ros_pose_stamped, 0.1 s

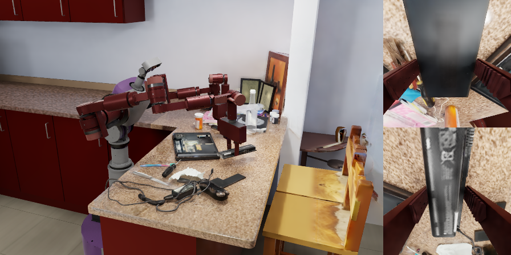R 631 -99 65, 5 6 -100, 78 -63 0, 51. L 498 232 64, 1 0 -100, -49 -87 -1, 80. Camera 983 -1678 778, -32 88 -34, 94 34 0
right_pose: {position: {x: 0.6308, y: -0.0986, z: 0.0655}, orientation: {x: -0.901, y: -0.432, z: -0.035, w: 0.016}}
right_gripper: {position: 0.0509}
left_pose: {position: {x: 0.4980, y: 0.2322, z: 0.0644}, orientation: {x: -0.968, y: 0.253, z: -0.005, w: 0.001}}
left_gripper: {position: 0.0797}

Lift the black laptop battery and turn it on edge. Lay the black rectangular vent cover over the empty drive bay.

right_pose: {position: {x: 0.6304, y: -0.0981, z: 0.0657}, orientation: {x: -0.899, y: -0.436, z: -0.037, w: 0.017}}
right_gripper: {position: 0.0103}
left_pose: {position: {x: 0.4982, y: 0.2321, z: 0.0647}, orientation: {x: -0.968, y: 0.253, z: -0.005, w: 0.002}}
left_gripper: {position: 0.0383}
